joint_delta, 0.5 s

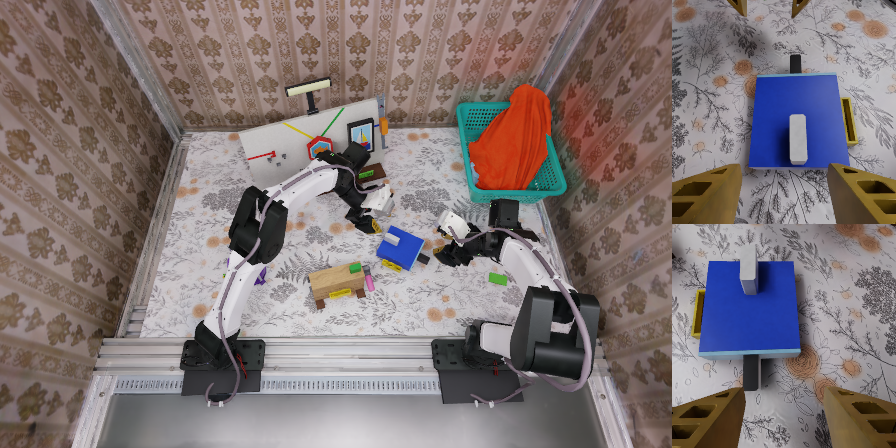R joints -11 72 36 -31 -37 -61, 262 -244 87, 39 55 -74, 85 -52 7, 45. L joints -40 135 115 -56 48 77, 325 -95 95, -33 -68 -65, -88 47 -5, 48. Camera -165 4 949, 49 2 -87, 0 -100 -3

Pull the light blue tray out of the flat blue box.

R513504460498488497501 L497521496495532502501
